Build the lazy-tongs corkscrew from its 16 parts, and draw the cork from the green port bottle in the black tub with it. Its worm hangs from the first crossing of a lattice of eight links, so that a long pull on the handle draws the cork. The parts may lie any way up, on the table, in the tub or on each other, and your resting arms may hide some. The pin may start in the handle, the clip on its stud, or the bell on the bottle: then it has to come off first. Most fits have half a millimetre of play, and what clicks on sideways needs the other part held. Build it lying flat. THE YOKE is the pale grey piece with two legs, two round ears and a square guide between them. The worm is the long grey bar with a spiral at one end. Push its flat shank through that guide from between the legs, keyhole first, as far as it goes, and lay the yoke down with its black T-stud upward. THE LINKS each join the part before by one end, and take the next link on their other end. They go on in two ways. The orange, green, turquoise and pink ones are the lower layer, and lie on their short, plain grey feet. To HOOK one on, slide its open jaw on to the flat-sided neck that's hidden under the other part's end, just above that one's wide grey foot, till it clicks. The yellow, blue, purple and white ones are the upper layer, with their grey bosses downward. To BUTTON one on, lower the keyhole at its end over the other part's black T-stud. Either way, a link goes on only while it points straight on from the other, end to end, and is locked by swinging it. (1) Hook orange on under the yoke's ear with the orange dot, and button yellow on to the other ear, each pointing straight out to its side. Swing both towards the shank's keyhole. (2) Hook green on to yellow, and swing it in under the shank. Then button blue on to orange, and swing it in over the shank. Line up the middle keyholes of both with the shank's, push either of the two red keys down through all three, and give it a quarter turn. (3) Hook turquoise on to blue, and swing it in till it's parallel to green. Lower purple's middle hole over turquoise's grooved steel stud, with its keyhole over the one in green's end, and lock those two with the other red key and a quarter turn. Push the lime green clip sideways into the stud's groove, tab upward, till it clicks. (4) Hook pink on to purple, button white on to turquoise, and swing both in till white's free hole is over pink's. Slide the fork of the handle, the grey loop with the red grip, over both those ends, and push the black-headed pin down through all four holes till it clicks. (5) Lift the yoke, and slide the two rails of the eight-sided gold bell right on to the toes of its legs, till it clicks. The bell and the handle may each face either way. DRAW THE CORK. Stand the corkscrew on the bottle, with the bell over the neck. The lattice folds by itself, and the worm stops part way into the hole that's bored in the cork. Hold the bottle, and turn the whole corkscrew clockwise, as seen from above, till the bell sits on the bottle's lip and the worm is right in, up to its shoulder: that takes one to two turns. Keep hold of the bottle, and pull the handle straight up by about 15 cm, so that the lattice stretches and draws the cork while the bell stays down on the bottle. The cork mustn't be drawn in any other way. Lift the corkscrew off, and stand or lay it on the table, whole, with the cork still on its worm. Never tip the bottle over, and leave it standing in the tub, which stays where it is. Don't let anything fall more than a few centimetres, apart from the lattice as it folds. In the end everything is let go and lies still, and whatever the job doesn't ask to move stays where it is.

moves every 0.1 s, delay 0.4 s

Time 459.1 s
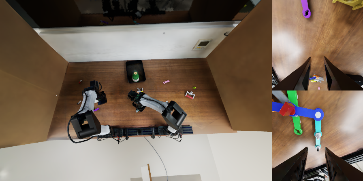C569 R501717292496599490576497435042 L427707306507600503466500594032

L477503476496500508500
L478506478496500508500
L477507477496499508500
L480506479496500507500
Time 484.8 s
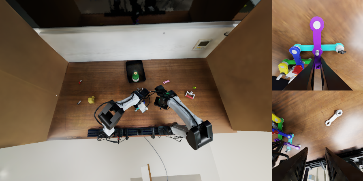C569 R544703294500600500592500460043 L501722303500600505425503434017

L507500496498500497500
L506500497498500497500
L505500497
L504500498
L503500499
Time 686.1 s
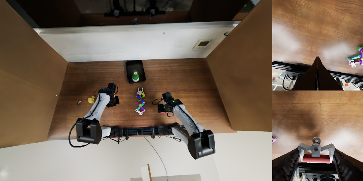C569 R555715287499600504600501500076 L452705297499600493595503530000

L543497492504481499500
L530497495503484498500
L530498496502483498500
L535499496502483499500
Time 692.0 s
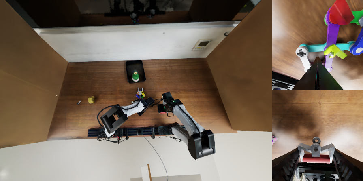C569 R555715287499600504600501500076 L508725287501600500572499569000

L495499496
L499497499
L500497500
hold
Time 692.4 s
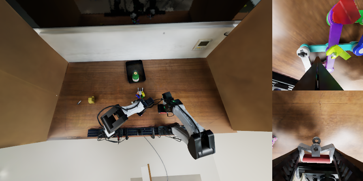C569 R555715287499600504600501500076 L507726286500600500572500569000

hold
hold
hold
hold
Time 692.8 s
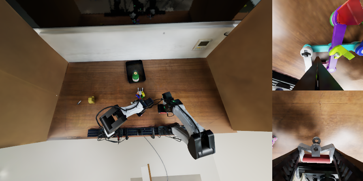C569 R555715287499600504600501500076 L506725285501600500572499569000

L500500503
L499500506
L500500508
L501500509
L501494509
L502487507
L504481507
L506476508
L507466509502501497500
L506459509501501497500
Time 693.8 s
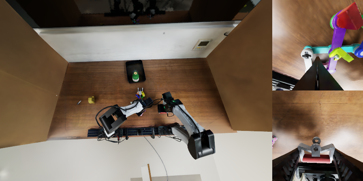C569 R555715287499600504600501500076 L505725286500600500572500570000

L494461511502501497500
L483466514502501496500
L472472512
L465480510
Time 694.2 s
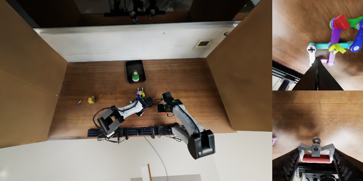C569 R555715287499600504600501500076 L504719285498600499572502569000

L460488506499504501500
L456493504498505502500
L469497502498506501500
L469498502498508501500
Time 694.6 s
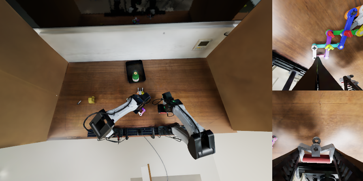C569 R555715287499600504600501500076 L498707289502600502570497571000

L465499503497511501500
L457498504497512502500
L469498502498511501500
L469500501497515501500
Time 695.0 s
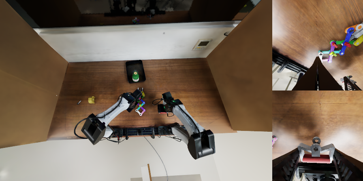C569 R555715287499600504600501500076 L486704292502600503570497571000

L464501502497517501500
L457502504496519501500
L470501502497517500500
R493500497 L470502501497519500500
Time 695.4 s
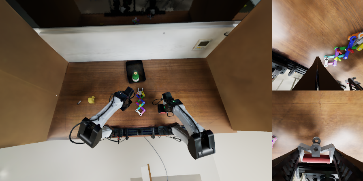C569 R555715287499600504600501500076 L475703294502600502574497567000

R486499493 L466502501496519500500
R480499491 L458502502496520501500
R485499493 L470502501496518500500
R480498490 L470502501496519500527
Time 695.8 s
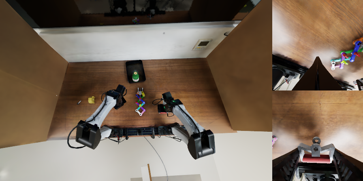C569 R555715287499600504600501500076 L463703296501600501581498558000

R474497486 L466502502496520500527
R468496483501503500490 L458502505496521500517
R477496490502505501490 L470502504496518500500
R477495491502506501490 L469501507496519501500
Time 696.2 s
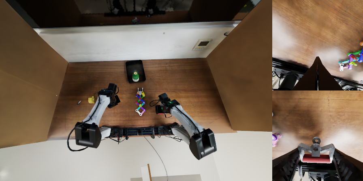C569 R550715284499600503600501502076 L451703298501600499588499547005

R473495490502505501490 L465498511498520501500
R466494488502504501490 L456498513498520501500
R474494494502505500490 L466498511498518501500
R473493494503506500490 L466498510498519501500
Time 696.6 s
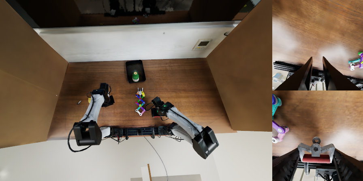C569 R541715278499600502600501503076 L440704298501600496594500535026

R470493492503505501490 L462498511498519500500
R465493489503504501490 L454498512497520501500
R474494494503505501490 L465499510497517501500
R473495494503505501490 L466499509497518500500
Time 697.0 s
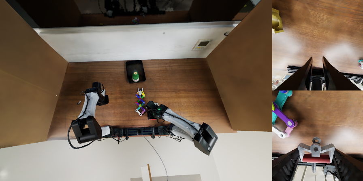C569 R532714273500600501600500503076 L429704300500600495597501522026

R468496493503504501490 L462499509497519500500
R462496491503503502490 L453500511497519500500
R470497496503503502490 L465500508497516500500
R469501500503504502490 L465500508497517500500
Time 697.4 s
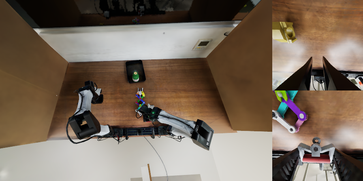C569 R524713269501600500600499502076 L418704303499600494600502509026

R465506502503503502490 L461500509497518500500
R459510502503502502490 L452501511497519500500
R470506502503501502490 L464502507497516500500
R476508503503501502490 L465502506497517499500
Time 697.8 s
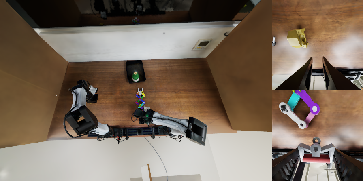C569 R516714265502600500600498501076 L406703305498600493600502496026

R478510505503501503490 L461501508497518499500
R476514505503500502490 L452502509497518499500
R482510503503500501490 L464503506497515499500
R487507503503500502490 L465505506497516499500
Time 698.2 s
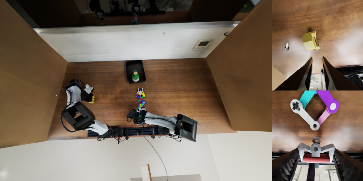C569 R507718265502600500600498499076 L395703307496600492598502482026

R490506504503500502490 L462506507496516499500
R492508505503500502490 L453509508497517500500
R496508504 L465509504497514499500
R498505503 L471515501497511499500
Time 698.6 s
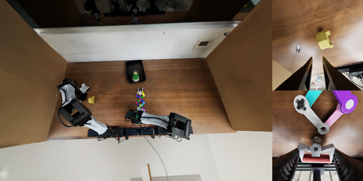C569 R502722265502600500600498499076 L383703309495599491595502469026

R500504502 L475519502497509499500
R501503502 L475523502497507498500
R501503502 L476522501498506499500
R502503502 L479518502499505499500
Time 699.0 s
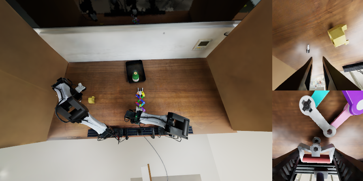C569 R500724266499600501600501498076 L372704312493599490591502458026

R502503501 L483515502499504500500
R502502500 L485514503
R502502499 L486515502
L487515501
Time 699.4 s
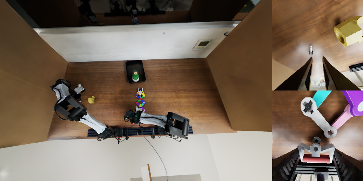C569 R499724267499600502600501498076 L366709311494599488588500453026

L487515501
L487515501
L488514501
L489512501
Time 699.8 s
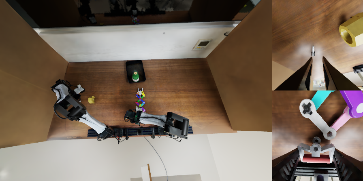C569 R500725267500600503600500498076 L364712312494599488587500451026

L491509502
L491507502
L491507502
L494507500
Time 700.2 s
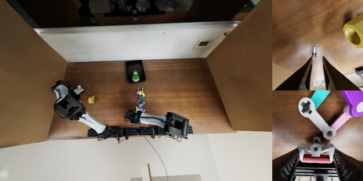C569 R500725267500600503600500498076 L363714311494599488587500451026

L497504500
L498501501
hold
hold
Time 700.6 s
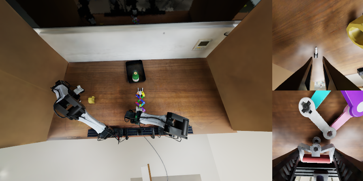C569 R500725267500600503600500498076 L361716312494599488587500451026

hold
hold
R501500501
R501501501
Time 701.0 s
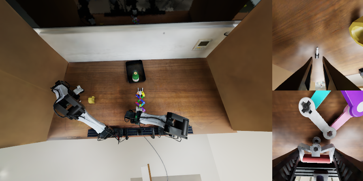C569 R500725267500600503600500498076 L360716312493599488587500450026

R502501502
R502501502
R503501503
R503501503500499500490
R503500504
R504500505
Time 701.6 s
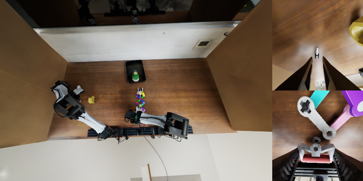C569 R500725267500600503600500498076 L360716312494599488587500450026

R505500505
R506500506
R507500508
R508500509
R508500508
R508500508
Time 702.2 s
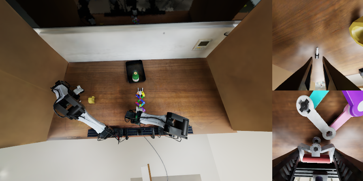C569 R501726267500600503600500499076 L360716312494599488587500450026

R509500508
R509500508
R508501506
R507500505
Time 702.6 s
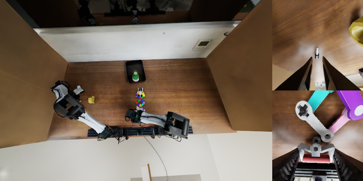C569 R501726268499600502600501499076 L360716312494599488587500450026

R507500504
R507500504
R507500504
R505500503
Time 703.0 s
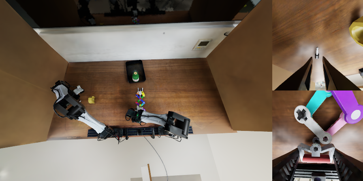C569 R502726269499600503600501499076 L360716312494599488587500450026

R503500502
R502500501
R502500501
hold
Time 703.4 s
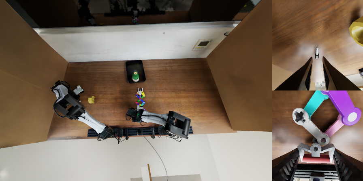C569 R503726270499600503600501499076 L360716312494599488587500450026

hold
hold
R502500501
R503500503
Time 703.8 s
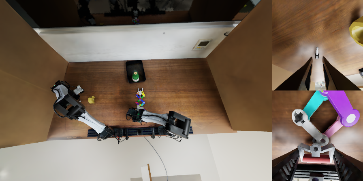C569 R503726270499600503600501500076 L360716312494599488587500450026

R503500504
R503500504
R503500504
R504500504
R502500503
R501500501
hold
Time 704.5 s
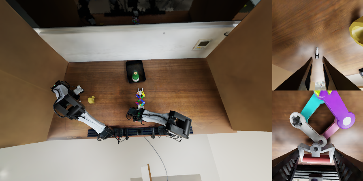C569 R504726271499600503600501499076 L360716312494599488587500450026

hold
R501500501
R502500503
R503500503
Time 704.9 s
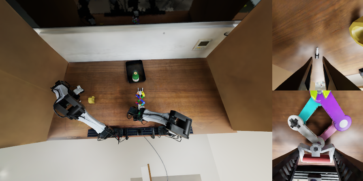C569 R505726272499600502600501499076 L360716312494599488587500450026

R503500504
R503500504
R503500504
R502500502
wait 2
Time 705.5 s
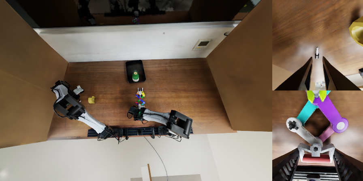C569 R506726272500600502600500499076 L360716312494599488587500450026

hold
R499500501500500500514
R499500501500500500513
R499500501500500500511
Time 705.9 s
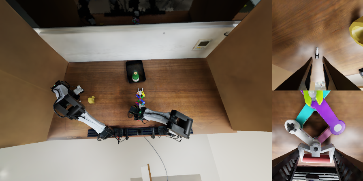C569 R507726273500600503600500500076 L360716312494599488587500450026

R496499500
R495499499
R495499499
R495499499
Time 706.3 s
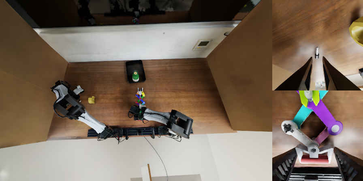C569 R508726273501600503600499499088 L360716312494599488587500450026

R495499499
R495499499
R495499500
R496498500
R495498500
R495497501
R496498501
hold
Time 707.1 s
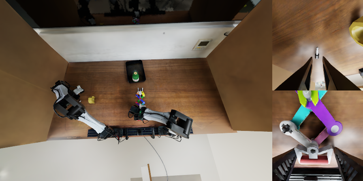C569 R508726273501600503600499499088 L360716312494599488587500450026

hold
hold
R501497500 L499505498502504499500
R500494500 L497511496503508498500
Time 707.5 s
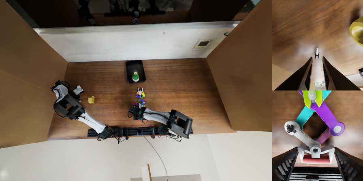C569 R507726274500600503600500499088 L360716312494599488587500450026

R501491500 L498518494502507497500
R500489500 L504523491500505496500
R501484500 L506525494500503496500
R500477500 L508527494500503495500
R498474501 L508522494499502495500
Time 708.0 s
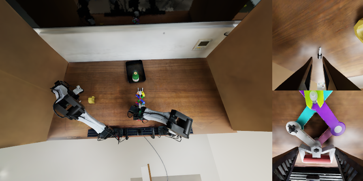C569 R506725274500600503600500499088 L358717313491599490585502448026

R497475502502501503500 L509517494499501496500
R498479501502501502500 L508513496500501497500
R499485501 L508510496500501497500
R499487501 L508508496500501496500
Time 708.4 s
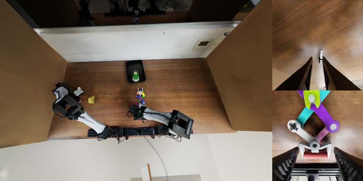C569 R507722273502600502600498499088 L357722312492599491584502445026

R500486500 L508508496500501497500
R500485500 L508507496500501497500
R499483501502500503500 L508507496499501497500
R499484501502500503500 L506504497
